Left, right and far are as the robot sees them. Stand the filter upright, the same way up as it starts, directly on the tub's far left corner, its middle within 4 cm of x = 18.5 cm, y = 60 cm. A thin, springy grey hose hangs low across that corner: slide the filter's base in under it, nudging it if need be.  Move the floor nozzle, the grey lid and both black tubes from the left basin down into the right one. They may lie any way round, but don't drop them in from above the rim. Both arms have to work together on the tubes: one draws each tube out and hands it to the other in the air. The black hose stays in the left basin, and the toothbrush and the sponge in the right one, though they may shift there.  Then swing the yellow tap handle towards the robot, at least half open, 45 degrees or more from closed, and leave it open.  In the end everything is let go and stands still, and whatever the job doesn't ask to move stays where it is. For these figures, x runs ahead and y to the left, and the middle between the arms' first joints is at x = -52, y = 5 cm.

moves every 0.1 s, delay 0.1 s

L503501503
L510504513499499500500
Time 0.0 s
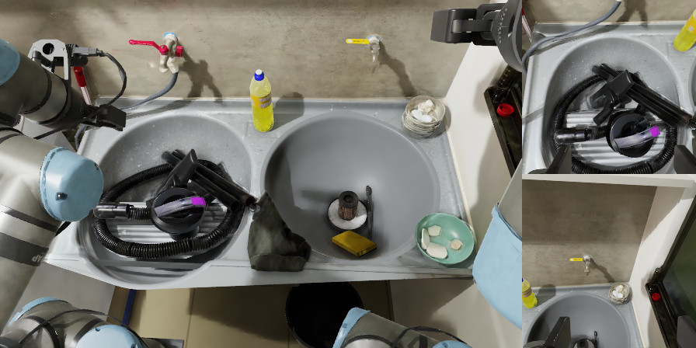C556 R561573342523557579597488480087 L417650380504589546600499492087

L523508528499498499500
L537514543498496499500
L551521554498495499500
L565530562498494499500
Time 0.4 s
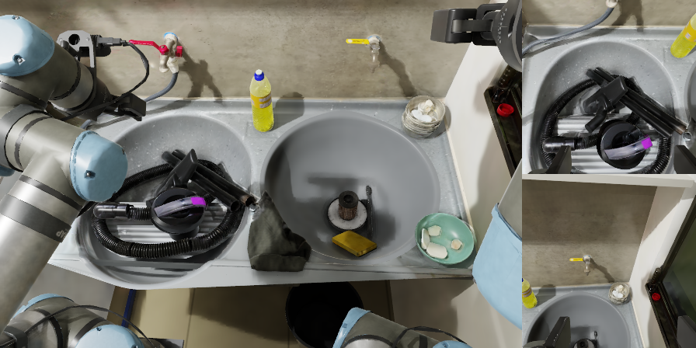C556 R561573342523557579597488480087 L426654390504590544600498496087

L580540565498493499500
L594551565498493500500
L607564560498492500500
L616576553499492500500
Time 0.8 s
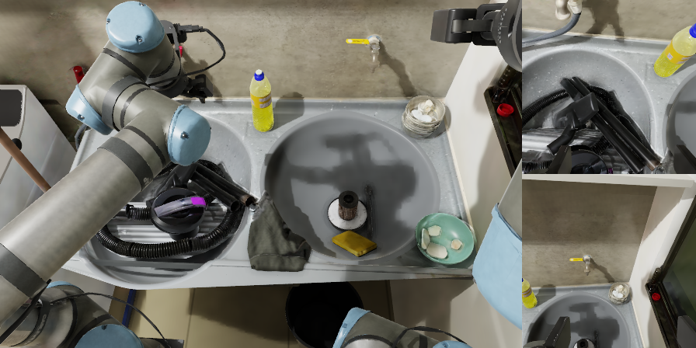C556 R561573342523557579597488480087 L460672416500591542600498505087

L623588541500492500500
L580560522500495500500
L580566512501495500500
L588578505502494500500
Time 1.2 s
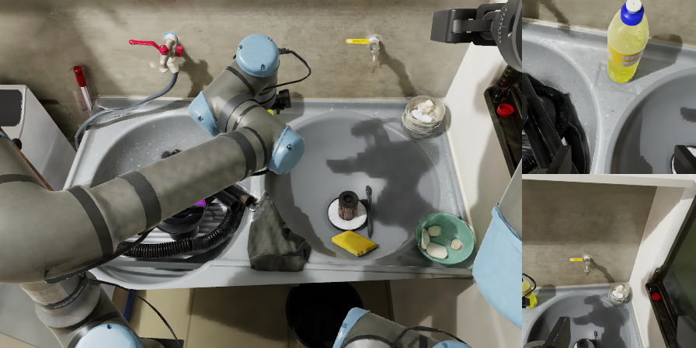C556 R561573342523557579597488480087 L492695426497591541599498513087

L580571504501495500500
L573573495502495500500
L575581487502495499500
L567574486502496500500
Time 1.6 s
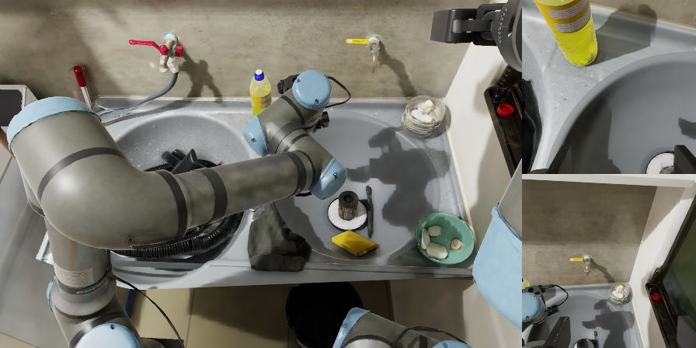C556 R561573342523557579597488480087 L520721426494590543598497519087

L558572481502496500500
L555575475503496499500
L569601464504495499500
L553588464504496499500
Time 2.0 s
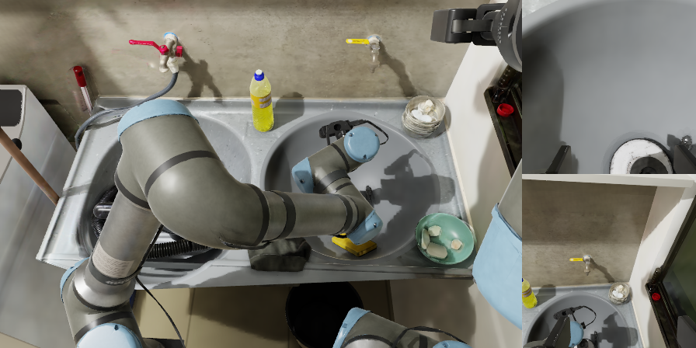C556 R561573342523557579597488480087 L544751417492589545597496525087

L540573468503497499500
L527554475502498499500
L516533485
L507514493
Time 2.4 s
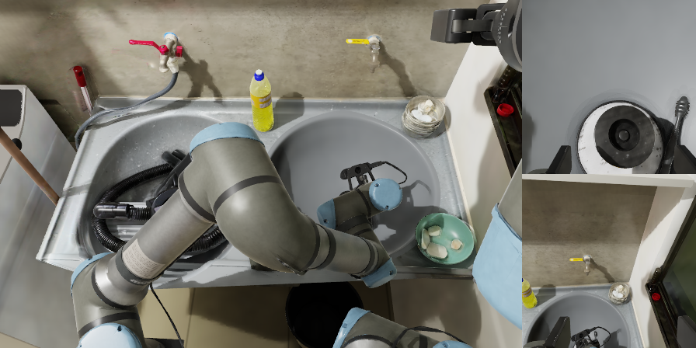C556 R561573342523557579597488480087 L557776407492587548596494528087

L502503498
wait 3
L500505503
L500510507501499500500
L499515509
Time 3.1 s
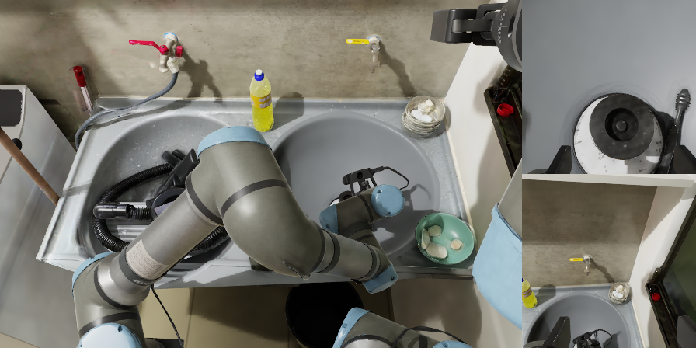C556 R561573342523557579597488480087 L558779406492587548596494528087

L499515510
L499515509
L500514509
L499513508
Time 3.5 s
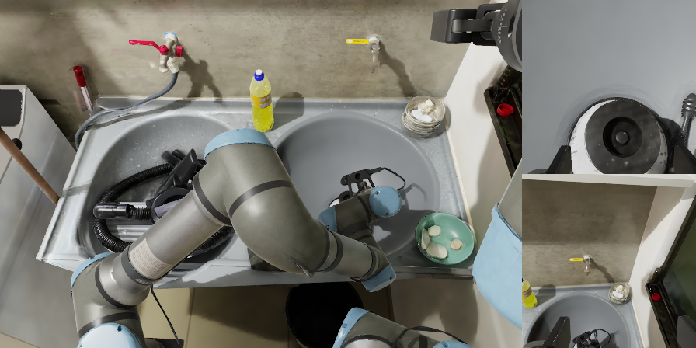C556 R561573342523557579597488480087 L558784409491587549596493529087

L499512508
L499509506
L500505503500500500460
L500502501500500500460
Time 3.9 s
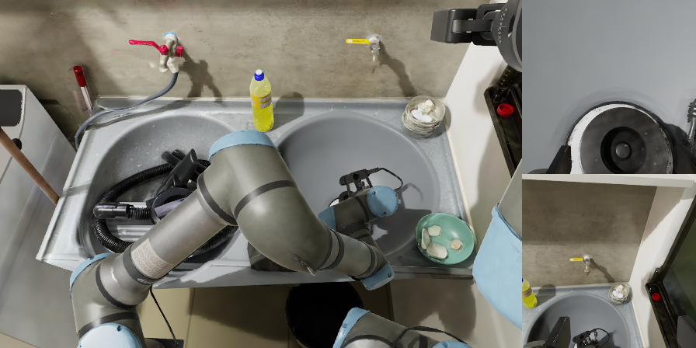C556 R561573342523557579597488480087 L558788412491587549596493529087

L501501500500500500460
L500501500500500500460
L500501500500500500460
L500501500500500500460
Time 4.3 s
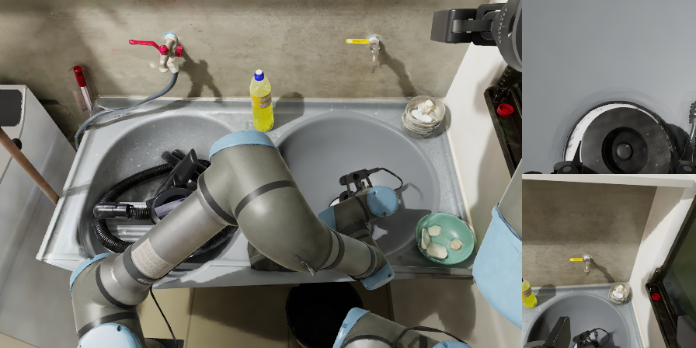C556 R561573342523557579597488480087 L558788412491587549596493529060

L500501500500500500460
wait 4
L500495500
L500489500
L500483500
L501480500
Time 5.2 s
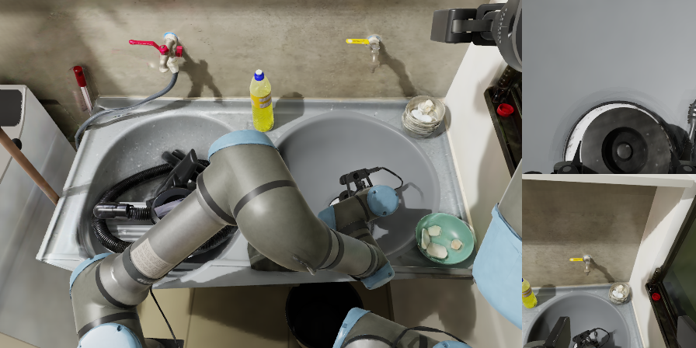C556 R561573342523557579597488480087 L558786412491587549596494529060

L500480500
L500481500
L500485500
L501491500
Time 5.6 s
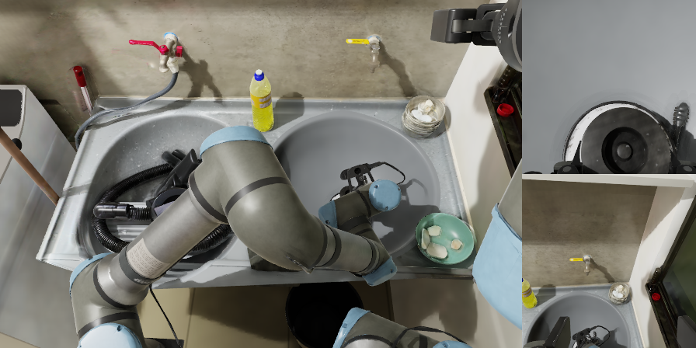C556 R561573342523557579597488480087 L558780412491587549596494529060

L501496500
L501498500
L501498500
L501498500
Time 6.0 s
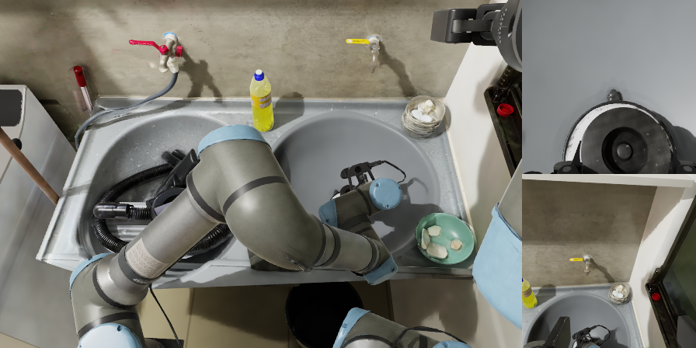C556 R561573342523557579597488480087 L558779412491587549596494529060

L501498500
hold
hold
hold
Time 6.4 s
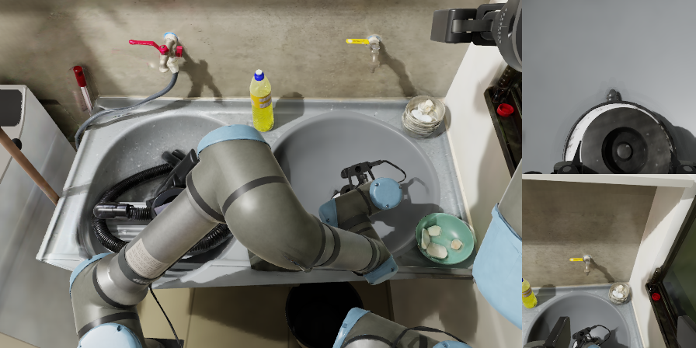C556 R561573342523557579597488480087 L558779412491587549596493529060

hold
L495494504
L483477513498502500490
L462453525497504499490
L441430535495507498490
L423415538495508496490
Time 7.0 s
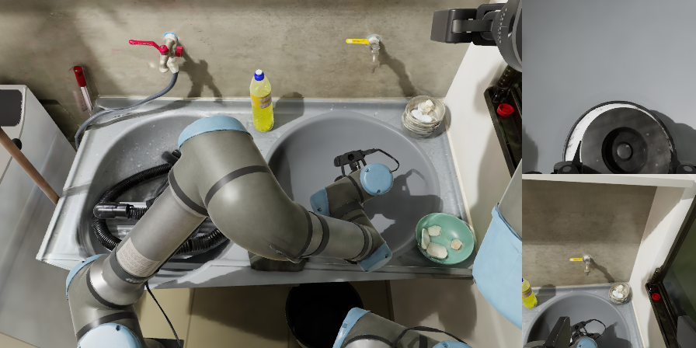C556 R561573342523557579597488480087 L550768417493588547596493526060

L409407536496510495490
L399406527498511495490
L396411517500511495490
L401420507501511495490
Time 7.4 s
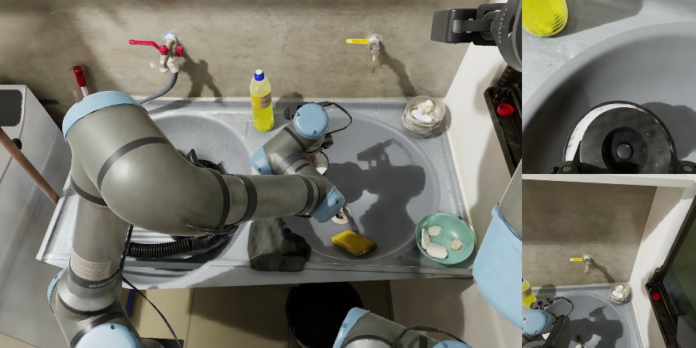C556 R561573342523557579597488480087 L518735429504590543598489514060

L413435499502509496490
L432451495502508497490
L456471494502505499490
L480488497
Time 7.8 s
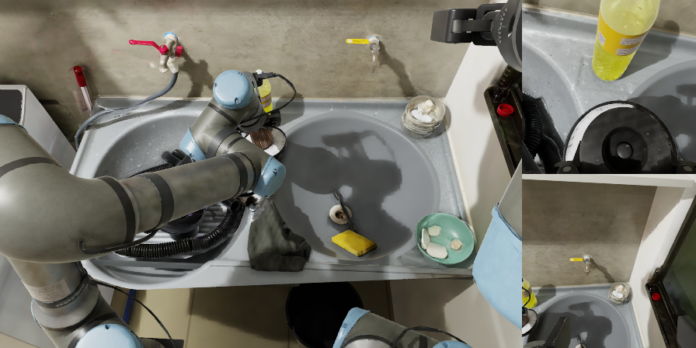C556 R561573342523557579597488480087 L489713429514589544599484503060

L494499499
L499501500
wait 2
L493503505
L473507518501500501490
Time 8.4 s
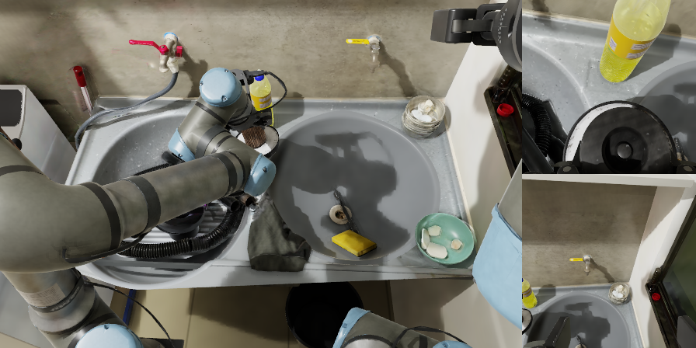C556 R561573342523557579597488480087 L485711429514588545599484501060

L443513535501499502490
L412518548502499503490
L386523553503499504490
L365527550504500505490
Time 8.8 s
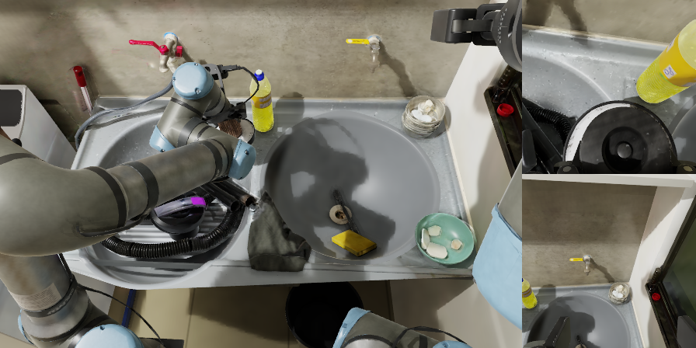C556 R561573342523557579597488480087 L463715441511588546599486502060

L350528542505499506490
L401519523503499504490
L400519513503499505490
L397519506503500505490
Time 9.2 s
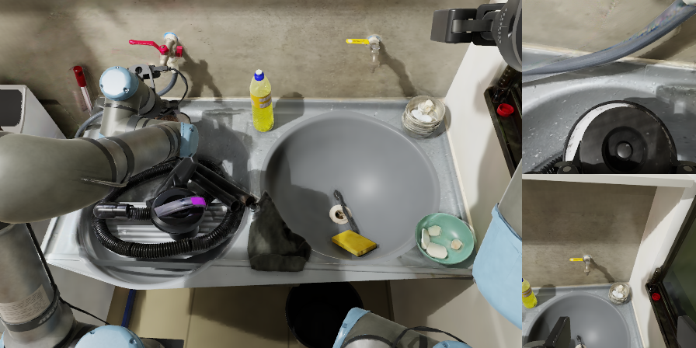C556 R561573342523557579597488480087 L419724454506586551600492502060

L364524502504499507490
L395519495503500506490
L433513493502500504490
L470506496
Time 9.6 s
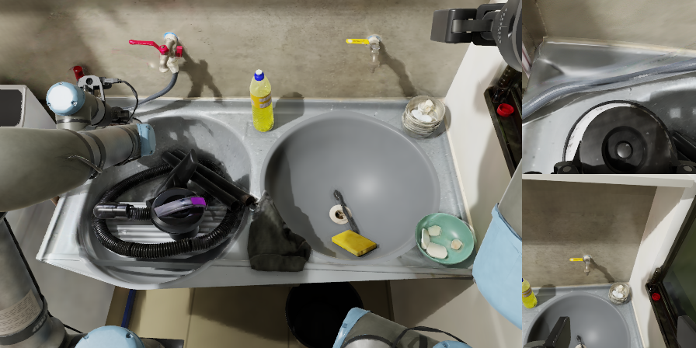C556 R561573342523557579597488480087 L380731454499584554600500502060

L493502499
hold
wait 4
L499502506
L498503512
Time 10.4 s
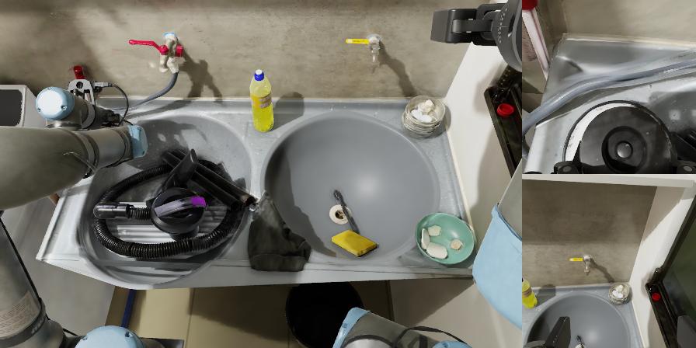C556 R561573342523557579597488480087 L375732454499584555600500502060

L497505516
L496505515
L496505515
L496505515
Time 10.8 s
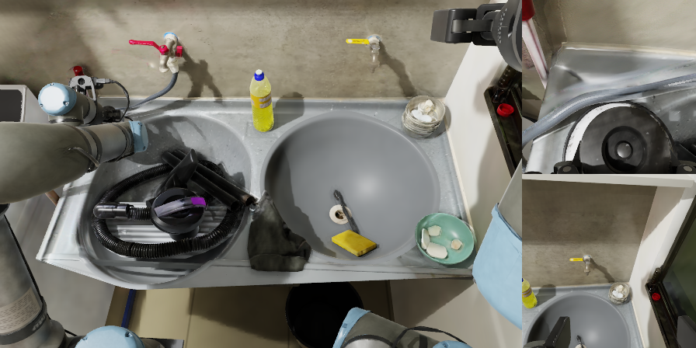C556 R561573342523557579597488480087 L374733459499584555600500502060

L496505515
L497505513
L498503508500500500527
L499502503500500500527
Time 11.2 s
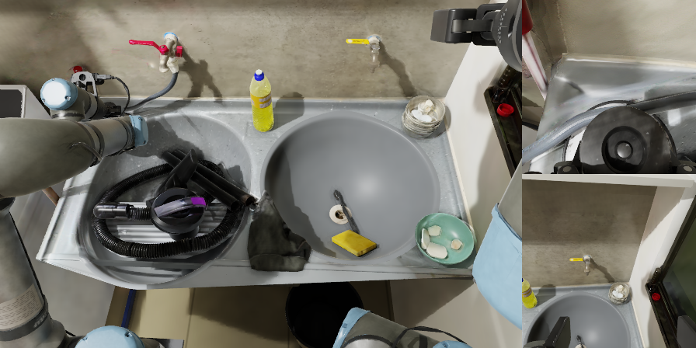C556 R561573342523557579597488480087 L373735464499584555600500502060

L499500500500500500527
L499500499500500500521
L499500499499500500508
hold
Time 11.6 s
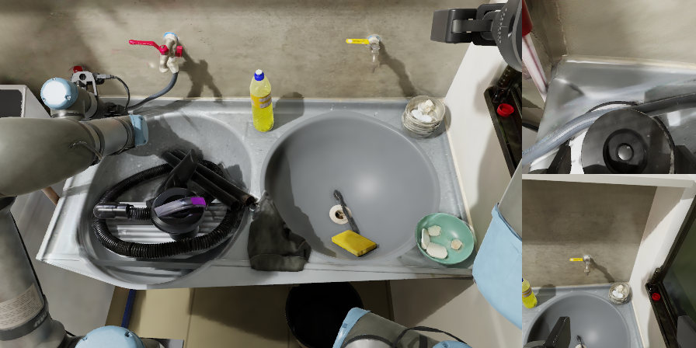C556 R561573342523557579597488480087 L373735465499584555600500502087

hold
hold
hold
hold
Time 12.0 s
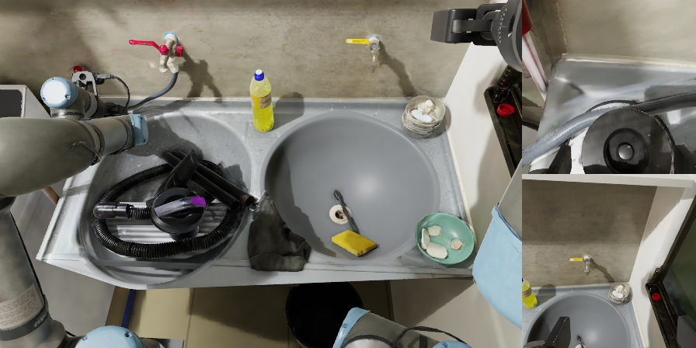C556 R561573342523557579597488480087 L373735465499584554600500502087

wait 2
L500495499
L500489497
L501484496
L501483496
